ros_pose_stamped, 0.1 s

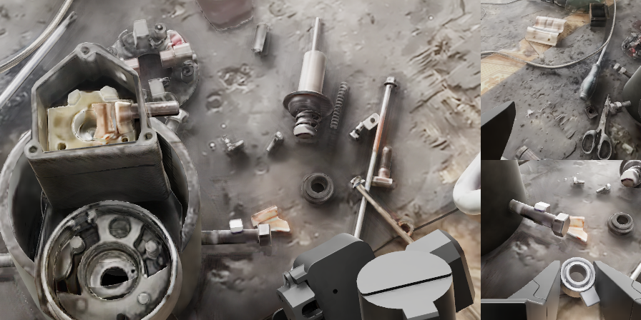R 451 -81 41, 61 46 -65, 59 -81 -2, 19. L 350 281 270, 75 -3 -66, -3 -100 1, 85. Camera 194 -62 1005, 34 4 -94, 12 -99 0
right_pose: {position: {x: 0.4509, y: -0.0806, z: 0.0408}, orientation: {x: -0.865, y: -0.276, z: -0.397, w: 0.138}}
right_gripper: {position: 0.0189}
left_pose: {position: {x: 0.3500, y: 0.2806, z: 0.2701}, orientation: {x: 0.911, y: -0.013, z: 0.412, w: 0.010}}
left_gripper: {position: 0.0849}

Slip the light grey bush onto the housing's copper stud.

right_pose: {position: {x: 0.4532, y: -0.0797, z: 0.0617}, orientation: {x: -0.861, y: -0.272, z: -0.406, w: 0.139}}
right_gripper: {position: 0.0000}
left_pose: {position: {x: 0.3500, y: 0.2806, z: 0.2702}, orientation: {x: 0.911, y: -0.013, z: 0.412, w: 0.010}}
left_gripper: {position: 0.0855}
